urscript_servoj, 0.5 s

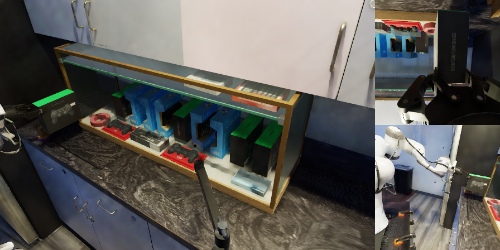R joints 87 68 -79 -110 -39 167 112, 735 191 232, 84 -49 -23, 50 86 -2, 62. Camera -252 -552 793, 83 8 -56, 6 -100 -6
servoj([1.5181, 1.1903, -1.3706, -1.9235, -0.6856, 2.9124, 1.9553])
rq_move(74)

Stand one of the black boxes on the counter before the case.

servoj([1.5203, 1.4473, -1.3627, -1.9310, -0.6627, 3.0202, 2.1780])
rq_move(188)
